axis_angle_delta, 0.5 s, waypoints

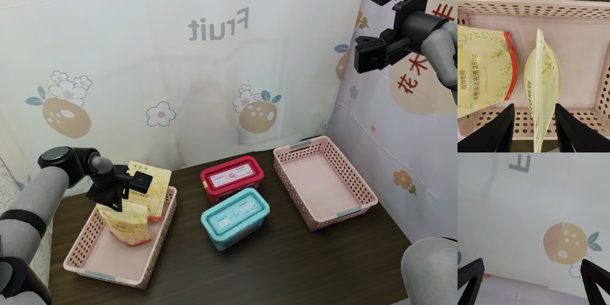R 495 -272 588, 95 27 -13, 6 25 97, 89. L 514 266 163, -9 -10 -99, -91 42 4, 37. Camera 32 109 831, 64 -18 -75, -27 -96 0

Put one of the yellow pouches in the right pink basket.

right rotation: -0.60 -0.69 0.40 0.1; gripper: 9.0
left position: -0.1 0.2 -1.3; rotation: 0.12 -0.92 -0.38 0.5; gripper: 0.0
